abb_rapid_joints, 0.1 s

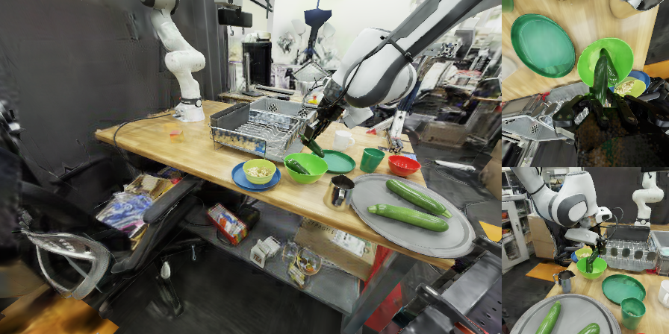R joints -12 28 15 -122 -6 169 -13, 663 54 146, 34 10 -94, -29 96 0, 32. Camera 197 529 436, 75 -39 -54, -45 -89 2
MoveAbsJ [-11.8,27.9,15.2,-121.6,-5.7,169.1,-12.6], vmax, fine, tool0;
g_MoveTo 31.5;

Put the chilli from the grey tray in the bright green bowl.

MoveAbsJ [-10.5,29.9,13.9,-120.5,-5.9,171.7,-11.4], vmax, fine, tool0;
g_MoveTo 30.7;
